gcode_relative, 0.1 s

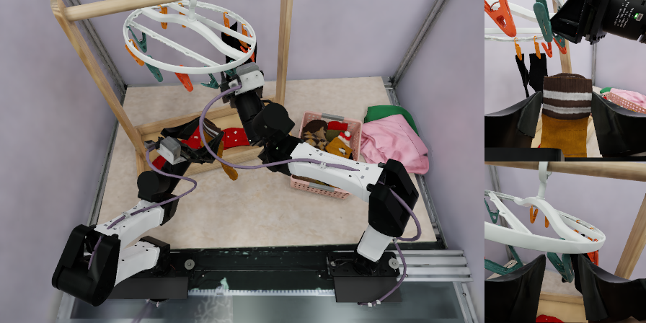R 383 61 433, 87 33 36, 32 -94 10, 49. L 293 132 323, 65 -58 50, -64 -76 -5, 71. Camera -158 16 955, 48 4 -88, 0 -100 -4

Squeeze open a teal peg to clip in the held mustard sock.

T1 G91 G1 X-0.4 Y0.0 Z0.8 A0.0 B-0.1 C-0.2 S47.8
T2 G91 G1 X0.0 Y0.0 Z0.0 A0.0 B0.0 C0.0 S61.1
